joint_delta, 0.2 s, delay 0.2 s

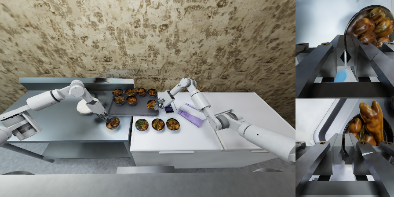R joints 144 -86 -89 -48 37 88 -103, 660 -89 73, 6 48 -88, 84 44 30, 3. L joints 46 58 -44 -91 -68 86 -38, 532 310 78, -9 -24 -97, -33 -91 26, 2. Torso joints 37. Base. Camera 110 -2 783, 68 -1 -73, -1 -100 1

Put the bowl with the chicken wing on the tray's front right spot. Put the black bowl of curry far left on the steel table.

R491499499514501481489497 L517504502519512475519498 B500500500
